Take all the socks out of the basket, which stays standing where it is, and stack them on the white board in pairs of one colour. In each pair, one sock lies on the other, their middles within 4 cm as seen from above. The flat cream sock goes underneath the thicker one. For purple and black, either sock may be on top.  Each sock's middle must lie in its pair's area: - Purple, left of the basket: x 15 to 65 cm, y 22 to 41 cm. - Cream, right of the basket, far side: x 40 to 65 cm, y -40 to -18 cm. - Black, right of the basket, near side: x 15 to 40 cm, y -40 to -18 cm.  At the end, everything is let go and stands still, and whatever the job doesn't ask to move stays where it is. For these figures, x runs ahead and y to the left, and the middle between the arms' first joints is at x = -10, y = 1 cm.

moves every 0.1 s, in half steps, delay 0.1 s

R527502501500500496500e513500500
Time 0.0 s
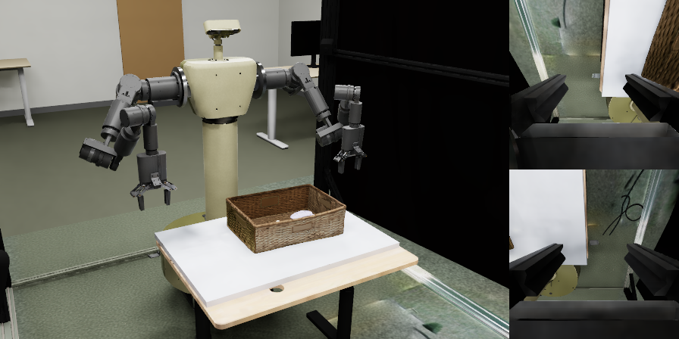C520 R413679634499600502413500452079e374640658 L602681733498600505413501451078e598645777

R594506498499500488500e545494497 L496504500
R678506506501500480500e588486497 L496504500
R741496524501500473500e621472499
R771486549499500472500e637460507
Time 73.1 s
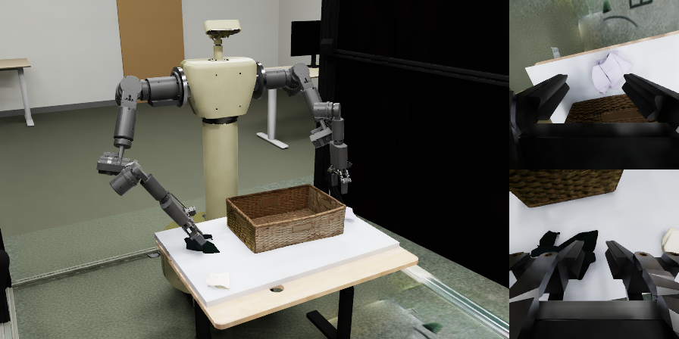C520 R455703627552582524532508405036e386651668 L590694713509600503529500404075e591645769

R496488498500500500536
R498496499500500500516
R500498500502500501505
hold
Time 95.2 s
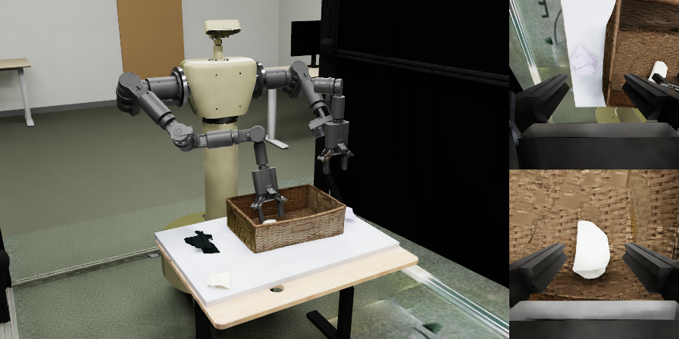C520 R518712677517595472412502453076e435632687 L581669700501600499412501453076e588628753

R503514499
R503516495
R503516495
R502516496
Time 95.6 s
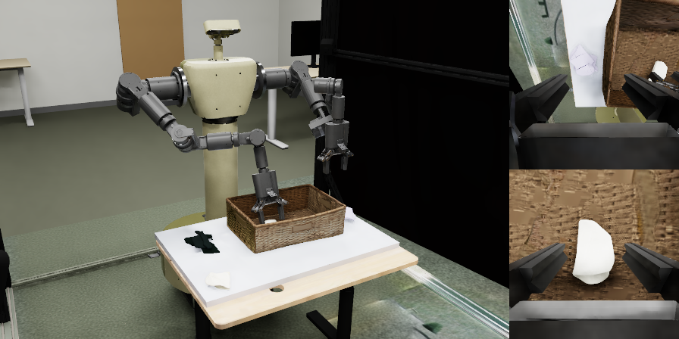C520 R519715676518594471412503453076e435633688 L581669700501600499412501453076e588628753

R502514496
R502508496
R501502498500500500495
R500500500500500500495
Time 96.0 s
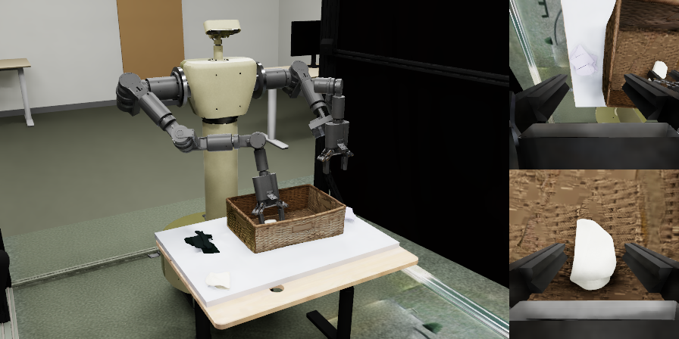C520 R519717676518594471412503453076e435633689 L581669700501600499412501453076e588628753

R499500502500500500495
R500500500500500500495
R500500500500500500495
R500500500500500500495
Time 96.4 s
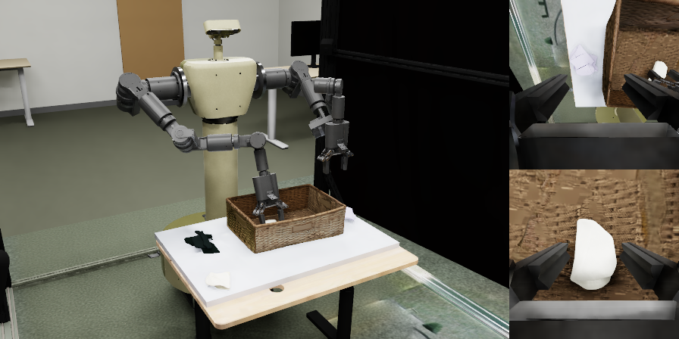C520 R520717676518594471412503453069e435633689 L581669700501600499412501453076e588628753

R500500500500500500495
R500500500500500500495
R500500500500500500495
R500500500500500500495
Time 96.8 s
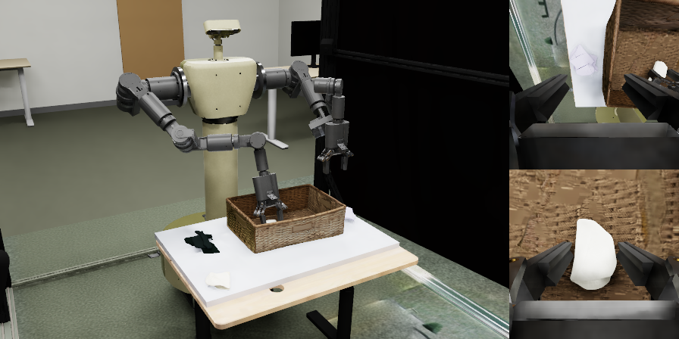C520 R519717676518594471412503453062e435633689 L581669700501600499412501453076e588628753

R502500501500500500495
R502500501500500500495
R500500500500500500495
R500500500500500500495
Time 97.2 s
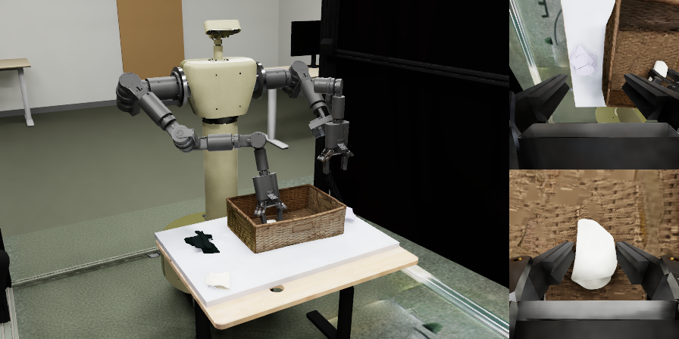C520 R520717676518594471412502453058e435633689 L581669700501600499412501453076e588628753

R500500500500500500495
R502488501500500500507
R502476501
R500472500
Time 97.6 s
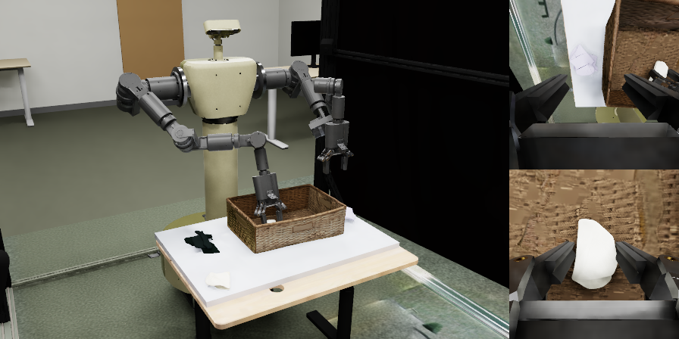C520 R519715676518594471412502452056e435633688 L581669700501600499412501453076e588628753

R500472500
R500482500
R499494497
hold
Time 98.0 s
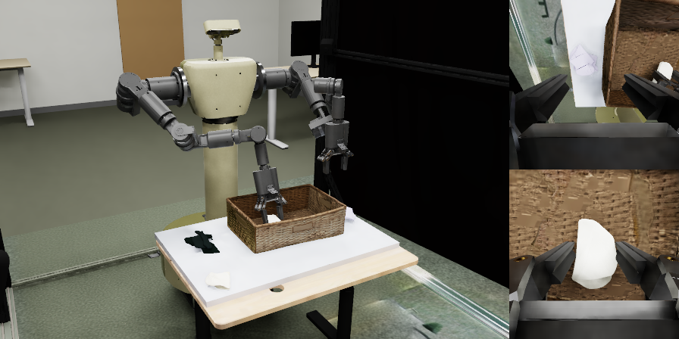C520 R520711676518594471412502452056e435630686 L581669700501600499412501453076e588628753

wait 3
R494466472502500501500e494488477
R483386414505496498500e477458429
R470314373506492494500e461430395
R471332394504494493500e464436415
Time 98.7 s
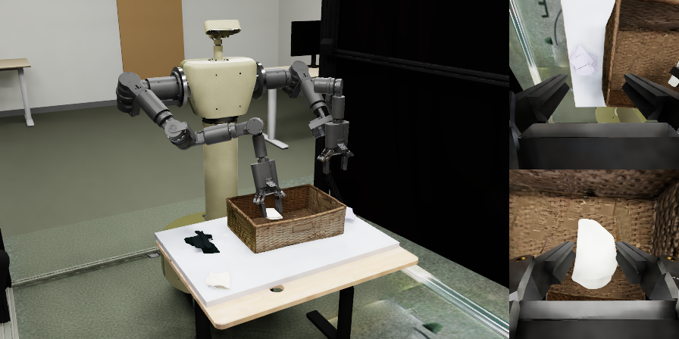C520 R517696665520595475414504450056e433627680 L581669700501600499412501453076e588628753

R487420452e483468464
R496484491
hold
hold
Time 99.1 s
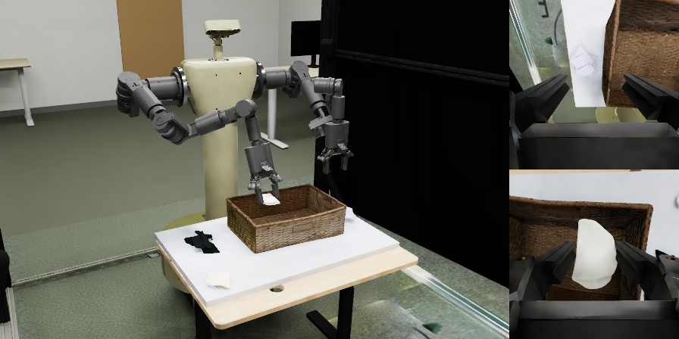C520 R515680655523594476414507449056e427619668 L581669700501600499412501453076e588628753

hold
R481506442499506502500e484498483
R429516315498520504500e449488448
R372518226498532504500e420478425
R374510272498528504500e430478440
R438502399499514502500e468488474
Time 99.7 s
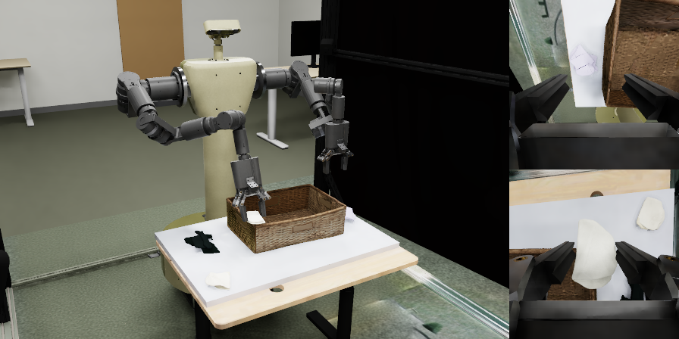C520 R498683618516595472408504461056e420617661 L581669700501600499412501453076e588628753

R490498481
hold
hold
hold
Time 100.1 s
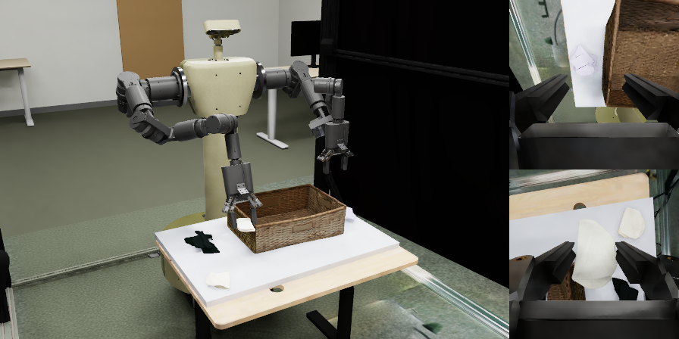C520 R493683610515595472407504464056e415617658 L581669700501600499412501453076e588628753

R475544491502494501500e472526494
R420644480505484503500e415574489
R364718484508480506500e372604493
R372682498507484508500e390582502
R436582505503494504500e448534504
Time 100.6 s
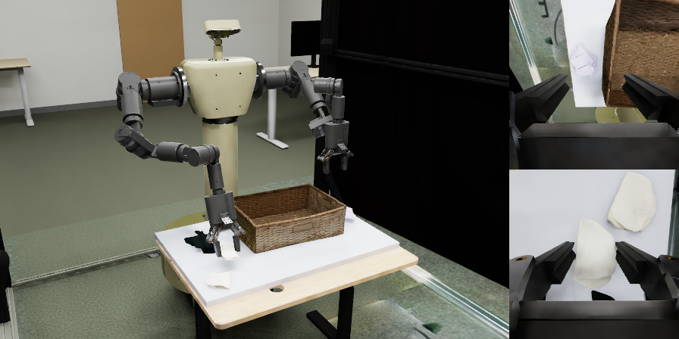C520 R475712607515596477411503454056e401629657 L581669700501600499412501453076e588628753

R490514502
hold
hold
hold
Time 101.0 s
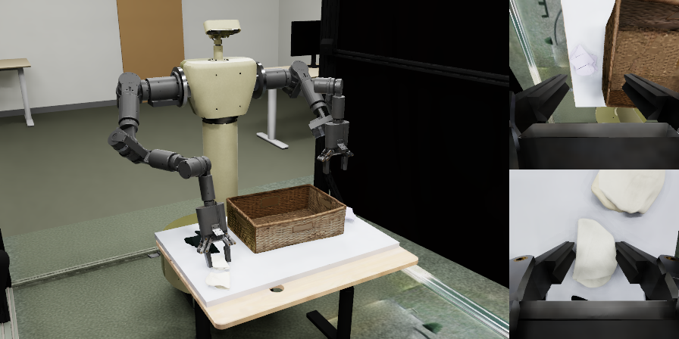C520 R471718608515596477412503452056e395633657 L581669700501600499412501453076e588628753

R498500499500500500521
R500500500500500500521
R500500500500500500517
R500500500500500500505
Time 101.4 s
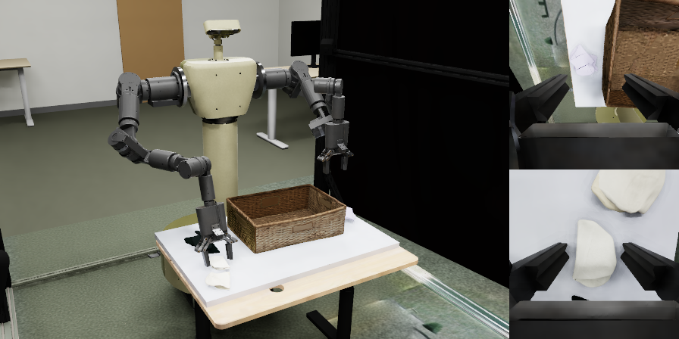C520 R471718608515596477412503452074e395633657 L581669700501600499412501453076e588628753

hold
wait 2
R499488502
R498476504
R496472503
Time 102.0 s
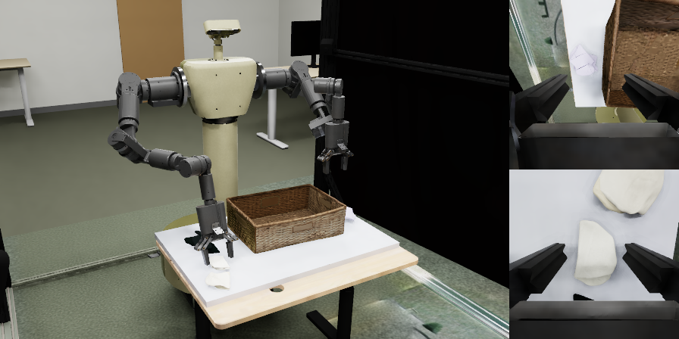C520 R471717608516596477412503452076e394632657 L581669700501600499412501453076e588628753

R497472501
R499482502
R499482502
R496476503
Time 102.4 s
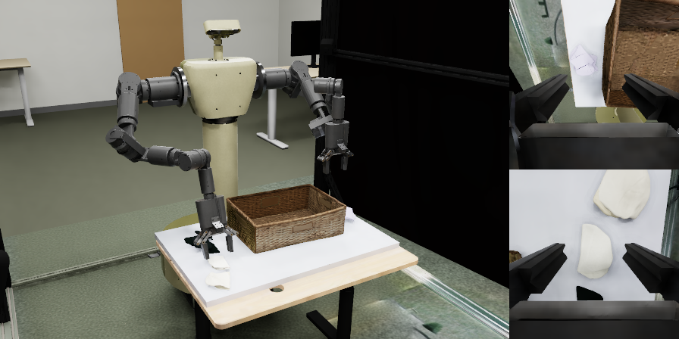C520 R471711609515596477412503452076e393630655 L581669700501600499412501453076e588628753

R496472503
R498472504
R499482502
R500492500
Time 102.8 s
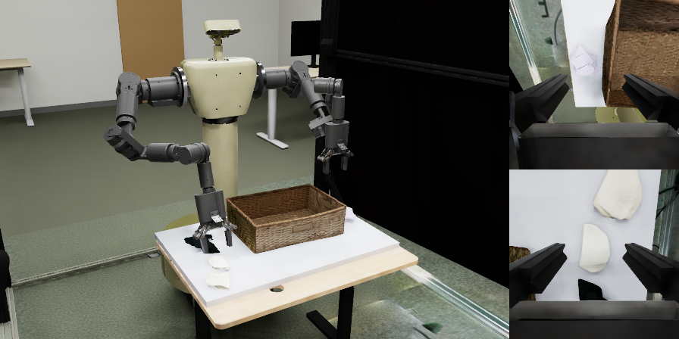C520 R470706609515596477412503452076e393629654 L581669700501600499412501453076e588628753

hold
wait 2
R504502484498502499500e504498500
R513506441492504494500e510494498
R518510398485506490500e514490499
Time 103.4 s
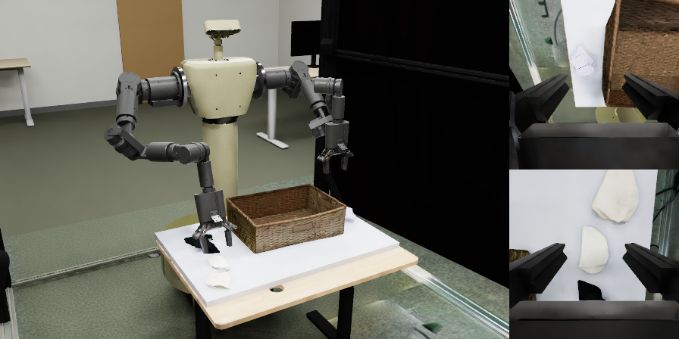C520 R471707606516596476412503453076e393628654 L581669700501600499412501453076e588628753

R514512380481508490500e517490498
R505508389480506491500e516490500
R498504427485504494500e509494500
R498502470494502499500e504496500
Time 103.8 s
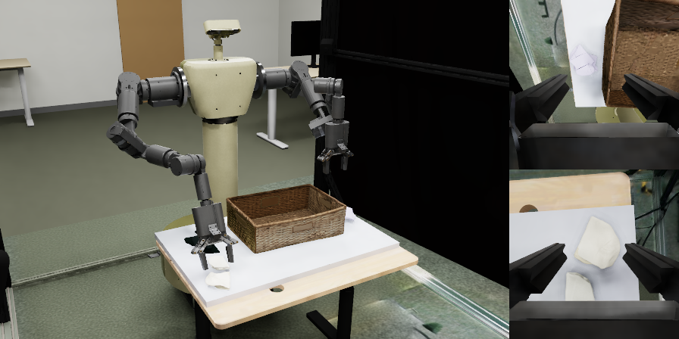C520 R472709582521590462410503457076e396626654 L581669700501600499412501453076e588628753

R501500494
hold
hold
hold
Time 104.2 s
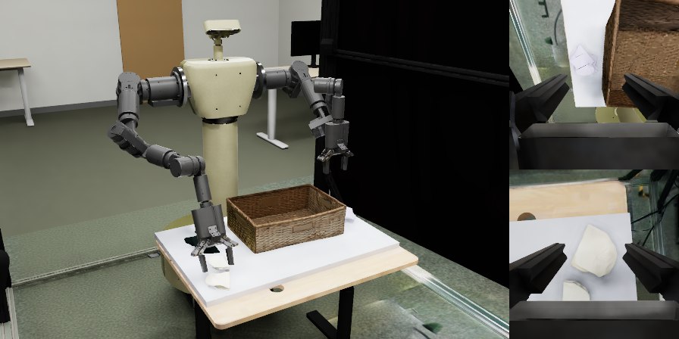C520 R473709582521590462409503458076e397626654 L581669700501600499412501453076e588628753

hold
R502510496
R504518493500498500500
R505518491
R505516491
R506514494500498500500
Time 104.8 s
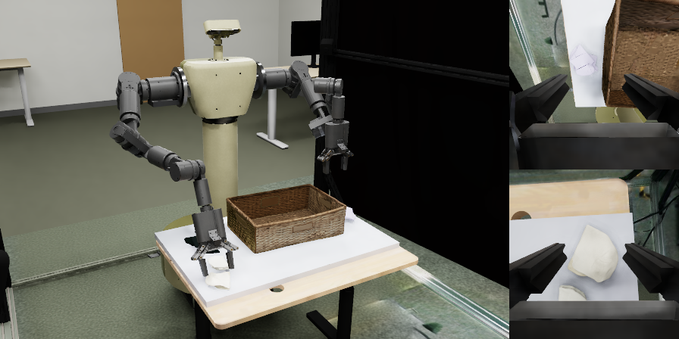C520 R473712580521590462410503457076e399626655 L581669700501600499412501453076e588628753

R506512494
R503510495
R502510496
R502510496
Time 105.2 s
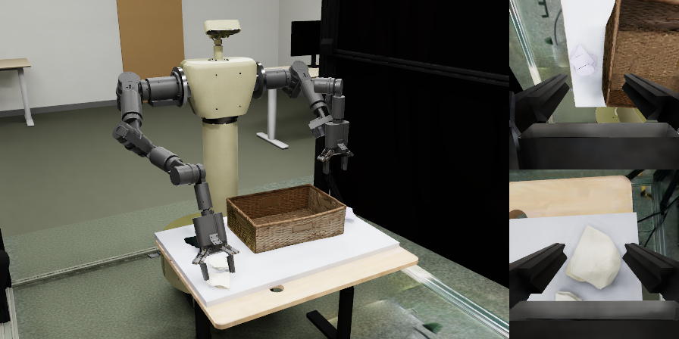C520 R474715579521590462410503456076e401626655 L581669700501600499412501453076e588628753

R505508496500498500500
R505508496
R502508496
R501506498
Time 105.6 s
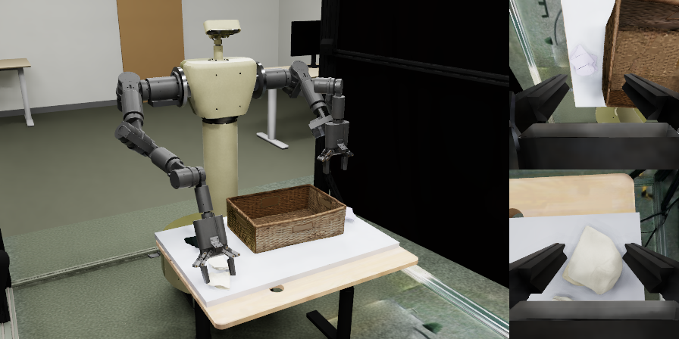C520 R475717578522590462411502455076e404625656 L581669700501600499412501453076e588628753

R503506499
R502506496
R502504496
R501504498
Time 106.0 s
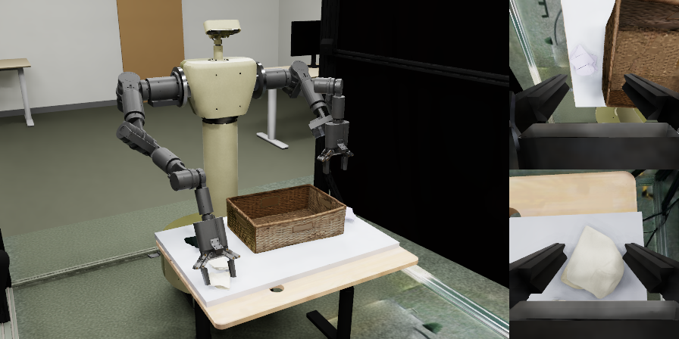C520 R475718577522590462411503455076e405625656 L581669700501600499412501453076e588628753

R503504499501498498500
R503504499
R501504498
R501504498
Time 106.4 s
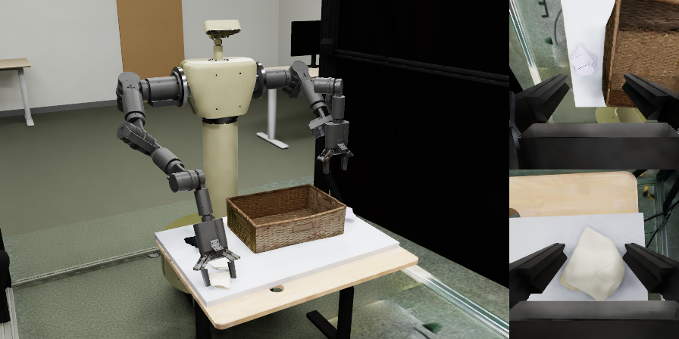C520 R475719577522590462411503454076e406625656 L581669700501600499412501453076e588628753

R501504498
R501504498
R501504498
R503504499
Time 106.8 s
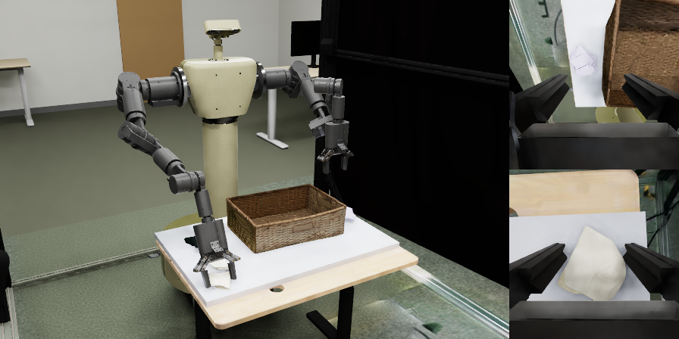C520 R475720577523590463411503454076e407624657 L581669700501600499412501453076e588628753

R501504498
R501502498500498500495
R501500498500498500495
R500500500500500500495
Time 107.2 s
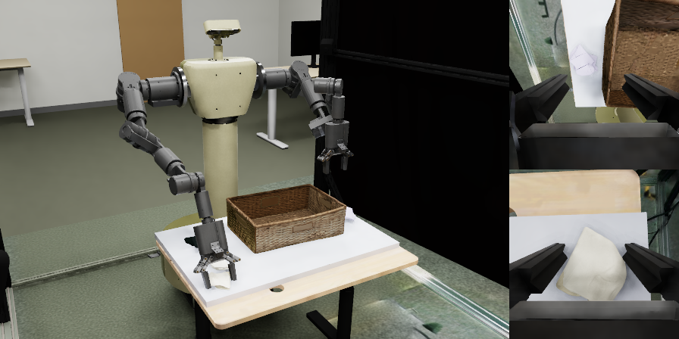C520 R475720576523590462411503454075e408624657 L581669700501600499412501453076e588628753

R502500501500500500495
R502502501500500500495
R500500500500500500495
R500500500500500500495
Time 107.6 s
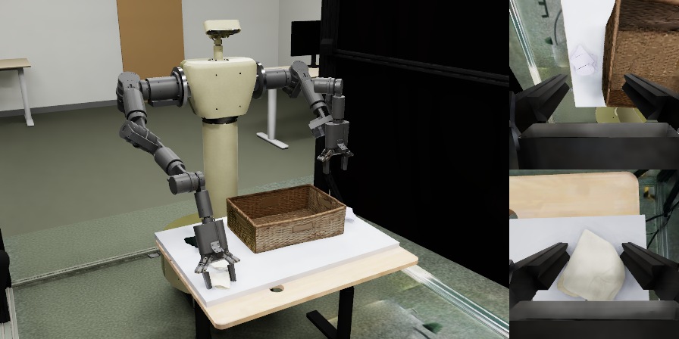C520 R476719576523590462411503454070e408623657 L581669700501600499412501453076e588628753

R500502500500500500495
R502502501500500500495
R502500501500500500495
R502500501500500500508
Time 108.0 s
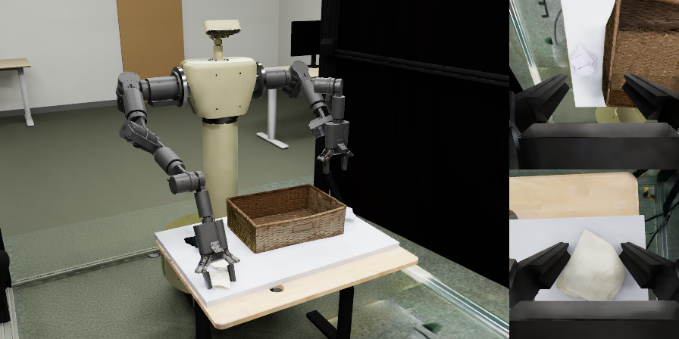C520 R475719576523590462411503454068e408623657 L581669700501600499412501453076e588628753

R496500503
R495498504500500500495
R496500503500500500495
R498500499499500502495e508498502
